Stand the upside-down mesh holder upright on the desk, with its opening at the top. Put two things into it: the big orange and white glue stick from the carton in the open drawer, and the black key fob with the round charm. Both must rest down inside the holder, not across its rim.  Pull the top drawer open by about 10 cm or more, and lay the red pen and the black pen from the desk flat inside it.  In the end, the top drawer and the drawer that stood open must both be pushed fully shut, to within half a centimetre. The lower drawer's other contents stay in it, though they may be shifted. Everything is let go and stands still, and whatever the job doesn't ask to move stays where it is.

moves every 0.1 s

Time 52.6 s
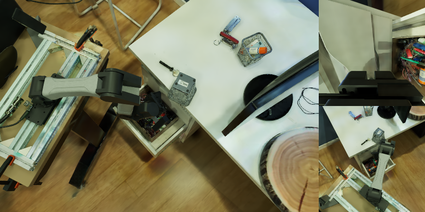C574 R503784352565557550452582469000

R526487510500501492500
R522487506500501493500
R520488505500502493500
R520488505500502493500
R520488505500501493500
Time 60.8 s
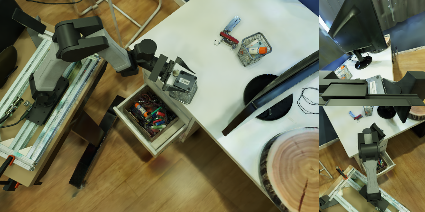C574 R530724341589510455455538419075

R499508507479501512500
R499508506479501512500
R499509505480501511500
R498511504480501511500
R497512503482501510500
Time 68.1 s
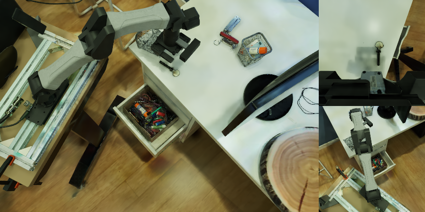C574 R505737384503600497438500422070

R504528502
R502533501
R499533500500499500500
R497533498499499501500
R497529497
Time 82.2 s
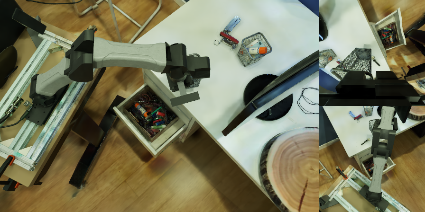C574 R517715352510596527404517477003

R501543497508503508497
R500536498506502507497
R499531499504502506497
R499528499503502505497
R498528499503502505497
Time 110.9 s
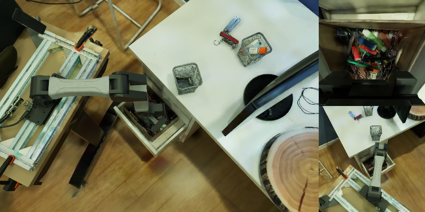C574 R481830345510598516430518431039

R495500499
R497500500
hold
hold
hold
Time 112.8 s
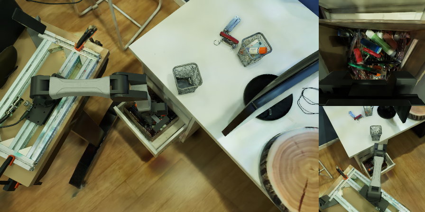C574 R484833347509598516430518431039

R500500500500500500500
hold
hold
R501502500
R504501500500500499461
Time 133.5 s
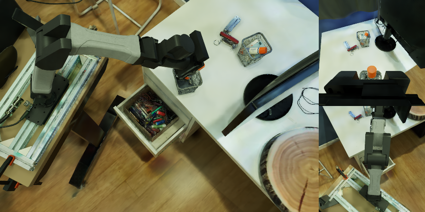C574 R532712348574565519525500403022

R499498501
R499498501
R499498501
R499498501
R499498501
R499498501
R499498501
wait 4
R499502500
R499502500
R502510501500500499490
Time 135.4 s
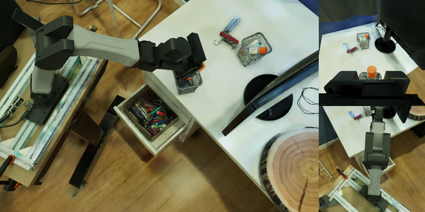C574 R533716348578559520525499403022

R498554500500500505490
R497552500500500506490
R495547500499500506490
R495544500499500506490
R495538499500500505490
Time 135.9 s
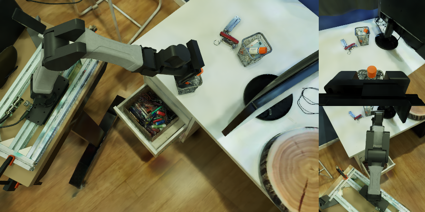C574 R533725348577561520525500403022

R495534500500500505490
R494530500500500505490
R495528500499500505490
R494528500499500506490
R494528499499501506490
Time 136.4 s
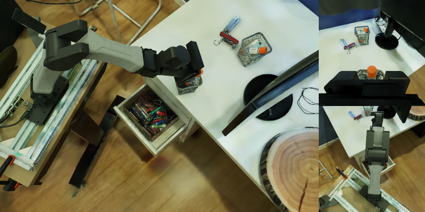C574 R533728348577561520525500403022

R493526499499500506490
R495517499500500504490
R497507500
hold
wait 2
R500499500500500500514
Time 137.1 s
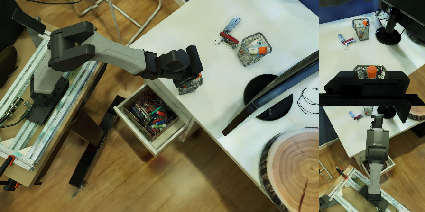C574 R531733347574564519525500403022

R500499500500500500513
R500499500500500500512
hold
hold
hold
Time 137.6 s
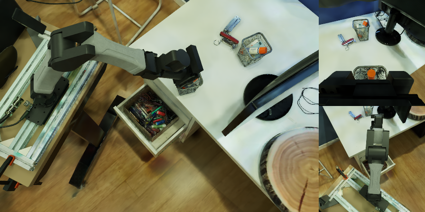C574 R531733348575564519525500403033

hold
R495492499500500503500
R491483499499500505500
R489468498500500503500
R489452498500500501500
R480443496500498499500
R470441495500496498500
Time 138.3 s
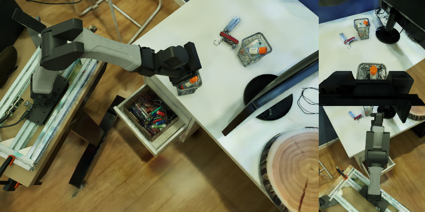C574 R526725347572567519525501403033

R457448489501496498500
R447460482502496501500
R446492474504499508500
R449516471506502513500
R454540472509505518493
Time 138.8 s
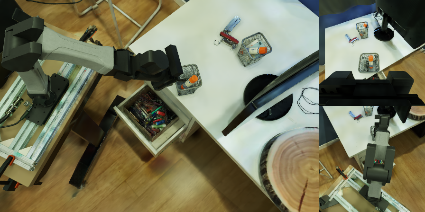C574 R510717338570569521523507403031

R455554476511507521493
R460558481513509521493
R464563484514510522500
R465567485514511522492
R468565485514512520500
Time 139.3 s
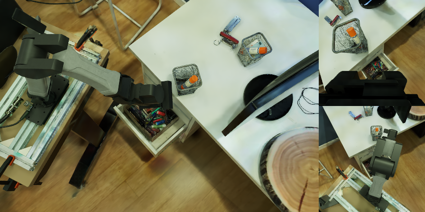C574 R493742328549584523503525403018

R471562484513513517492
R475560484513514514500
R477560483512515511494
R479560482512516510500
R479560482511517508500
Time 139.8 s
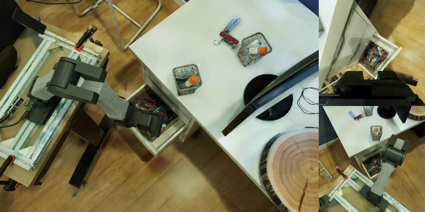C574 R480767321533590527478536409008

R481559481510518507500
R484559481509518504491
R488559480508519502491
R493559477507520499500
R498559475506521496500
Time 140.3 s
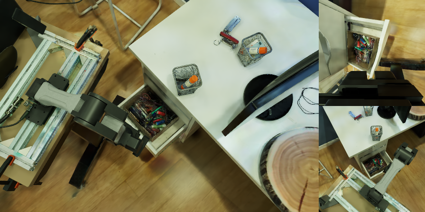C574 R462797315524591533446541427000

R501560476505521492500
R502562478504521491500
R505557485504518489500
R510551489504515488500
R515537492502510488500
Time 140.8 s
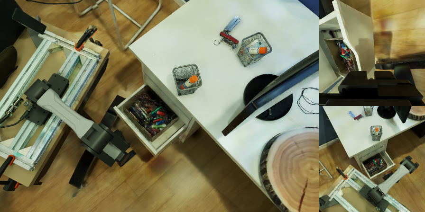C574 R454822312533588534430547447000

R517528493500506489500
R519513492499503491500
R518505491498502492500
R517500490498501494500
R515500491499501495500
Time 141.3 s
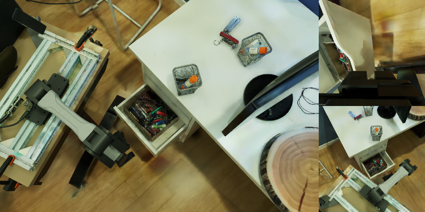C574 R456827312539586533430551450000

R512500492499500496500
R512500493499500496500
R508500495499500497500
R505500497
R502500498
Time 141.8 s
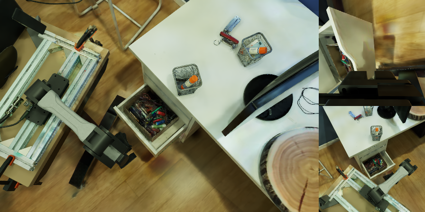C574 R458827311542585532432553450000

R501500498
hold
hold
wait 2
R509506506502501497500
R518512512504502493500
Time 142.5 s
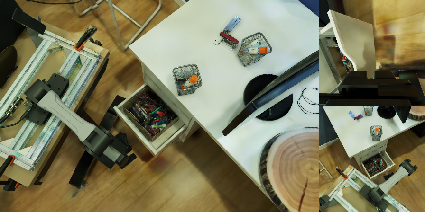C574 R460828310544584532432554451000

R521513515504502493500
R518510519504500495500
R516503519503500497500
R516500516
R520498515503501497500
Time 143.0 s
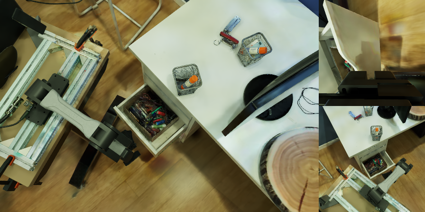C574 R466831315548581534434559453000

R523497517503502496500
R530498524505503495500
R539497531506502493500
R546498539506501491500
R550497543507500490500
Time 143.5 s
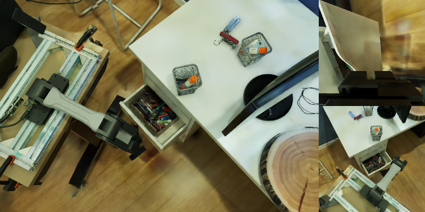C574 R475832324552577536435563458000

R550496544507500491500
R548496543507501492500
R546496541506501493500
R543497540505502495500
R542497540504501495500
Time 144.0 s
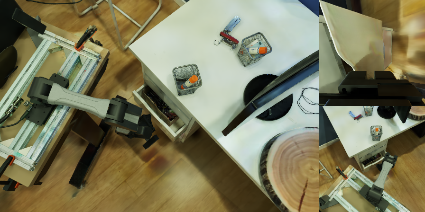C574 R490833337557570542442571460000

R542498540503501495500
R537498536502500495500
R532498531501500496500
R523499524
R516500517
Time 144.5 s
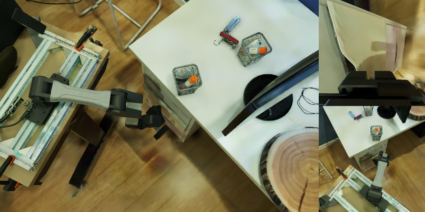C574 R503832350561565546448576461000

R512502513
R511504511499502502500
R512504512
R514503514498501500500
R511502512
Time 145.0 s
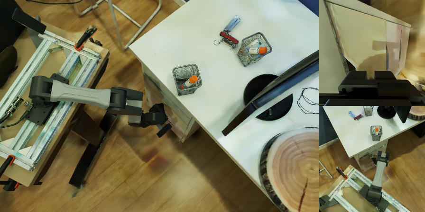C574 R507832353561564547448577463000

R509502510
R505502507
R504502506
R504502506
R504502506
R504502506
R504502506
R496495498499500497500
R488487490500498493500
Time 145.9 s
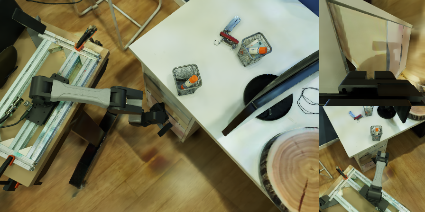C574 R506832353562563547449577463000

R480481484500499494514
R479475479500499496513
R491461479499499494535
R503449482498498491520
R508444485498497489535
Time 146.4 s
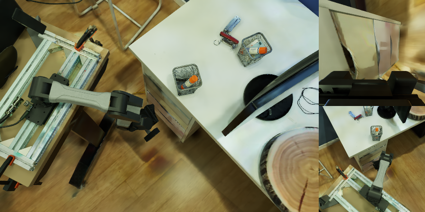C574 R491826346559565547444575465043

R505446485498497490520
R501456485498498493527
R496465487498499496512
R500476492498498497508
R503484497498498497500
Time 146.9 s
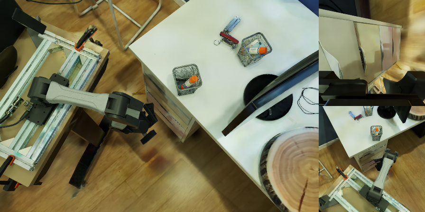C574 R489814341562564546446577466075

R508488499498498496500
R508489499498498496500
R509489499498498496500
R509489499498498496500
R509490499499499496500
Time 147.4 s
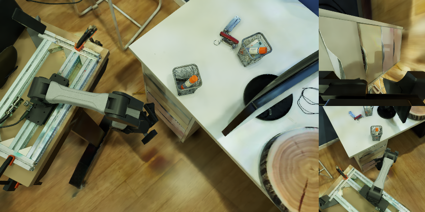C574 R490812341563563546449578464075

R506493500
R501498501
R497501501
R497502501
R498501501
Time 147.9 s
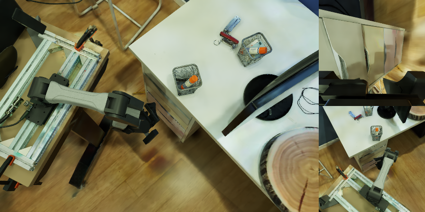C574 R491811341564561546450579464075

R498501501
R498501500
hold
hold
hold
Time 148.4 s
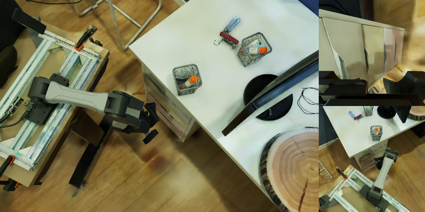C574 R491811341564561546450579464075

hold
hold
hold
hold
hold
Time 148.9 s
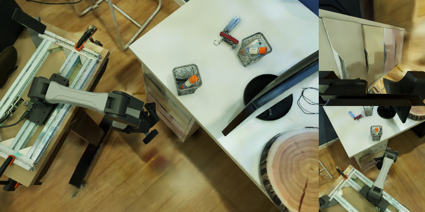C574 R491811341564561546450579464075

hold
hold
hold
hold
hold
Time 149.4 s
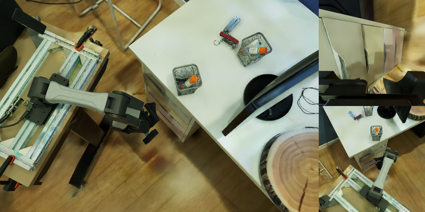C574 R491811341564561546450579464075

done
